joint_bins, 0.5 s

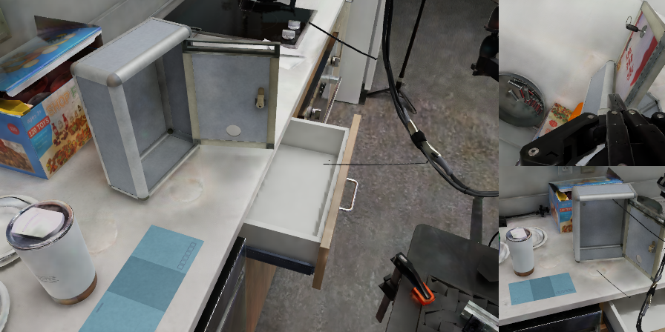R joints -26 18 22 -84 0 119 -53, 727 -73 515, 31 7 -95, -70 69 -18, 1. Camera 290 518 808, 43 -59 -68, -81 -59 0

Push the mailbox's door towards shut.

112 128 128 102 162 145 120 0
